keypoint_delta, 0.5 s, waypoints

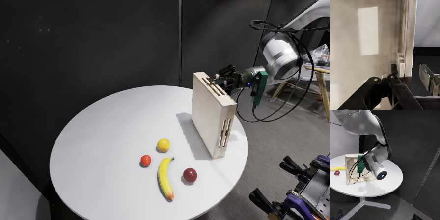R 180 302 610, -98 5 -18, -5 -100 -1, 39. Camera 585, -2 57 82, 100 4 0

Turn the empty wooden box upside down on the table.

R474429494626668522492625497
